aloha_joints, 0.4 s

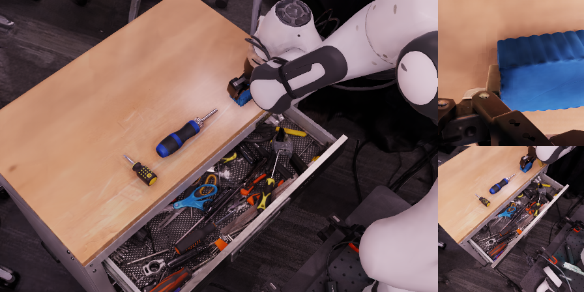R joints -54 19 37 -133 -16 164 0, 577 -145 28, 31 1 -95, 10 99 5, 59. Camera 23 464 1088, 38 -36 -85, -68 -73 0
[-0.950, 0.326, 0.648, -2.320, -0.274, 2.861, 0.003, 0.71]

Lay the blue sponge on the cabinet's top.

[-1.046, 0.244, 0.756, -2.347, -0.173, 2.804, -0.065, 0.96]
